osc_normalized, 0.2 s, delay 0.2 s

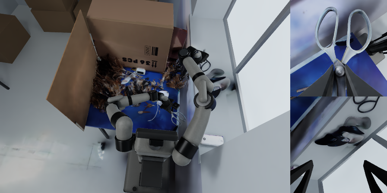R 512 -263 520, 12 -38 -92, 70 -63 35, 89. L 314 -132 199, -36 -47 -81, -81 59 2, 20. Camera -194 48 1392, 46 2 -89, 7 -100 1

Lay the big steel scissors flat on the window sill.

[0.000, 0.000, 0.000, 0.000, 0.000, 0.000, -0.99, -0.072, -0.202, 0.121, 0.004, 0.000, 0.146, 1.00]
